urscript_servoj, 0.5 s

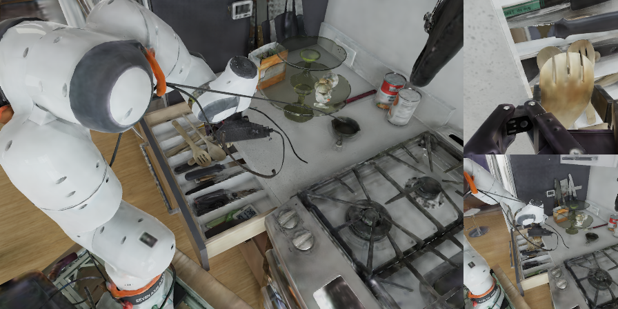R joints 9 -7 1 -148 33 148 -70, 461 114 42, 11 30 -95, -79 60 10, 55. Camera -89 -359 779, 52 41 -75, 62 -78 0
servoj([0.1544, -0.1247, 0.0146, -2.5857, 0.5729, 2.5841, -1.2242])
rq_move(93)

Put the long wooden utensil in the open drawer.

servoj([0.2586, -0.1947, 0.0646, -2.6365, 0.6551, 2.4917, -1.3256])
rq_move(211)
